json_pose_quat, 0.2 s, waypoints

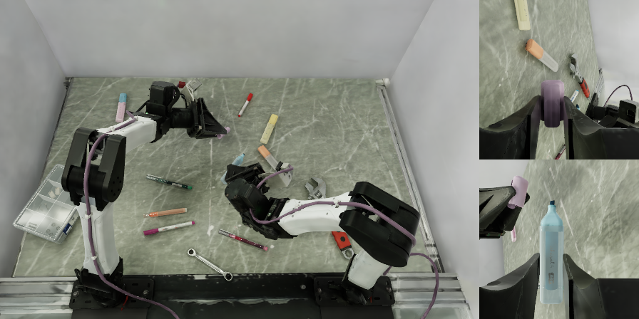R 299 -4 109, 95 5 -31, -25 -50 -83, 23. L 424 38 122, 25 -91 -34, -28 -40 87, 23. Camera -180 15 950, 52 -3 -85, -2 -100 3
{"right": {"position": [0.299, -0.004, 0.109], "rotation": [0.310, -0.711, 0.389, -0.497], "gripper": 0.023}, "left": {"position": [0.424, 0.038, 0.122], "rotation": [0.545, 0.817, -0.048, 0.184], "gripper": 0.023}}

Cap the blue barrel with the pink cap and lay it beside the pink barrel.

{"right": {"position": [0.310, 0.033, 0.144], "rotation": [0.405, -0.614, 0.453, -0.503], "gripper": 0.000}, "left": {"position": [0.425, 0.021, 0.150], "rotation": [0.642, 0.758, -0.025, 0.115], "gripper": 0.000}}
